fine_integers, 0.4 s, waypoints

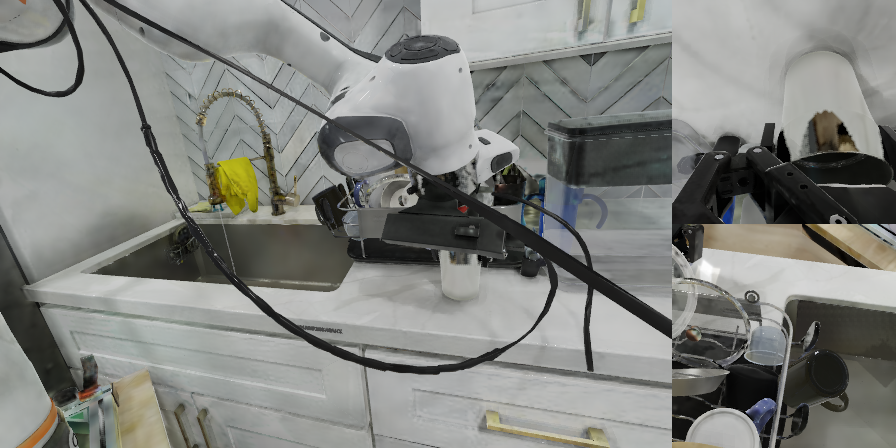R 620 -186 308, 44 16 -88, -35 94 0, 74. Camera 185 -481 566, 52 78 -33, 80 -59 -12
62044,-18626,30765,-4726,26154,1131,7403

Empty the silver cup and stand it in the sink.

62066,-18602,30762,-4748,26152,1116,2785
